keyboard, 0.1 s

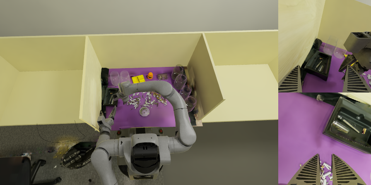R -137 1296 572, -11 99 8, -36 -11 92, 33. L -250 1195 459, -5 39 92, 94 -30 18, 119. Camera 1352, 0 89 46, 100 0 0

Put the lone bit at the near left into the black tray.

R> d11 f2 s8 k1 q2 l1
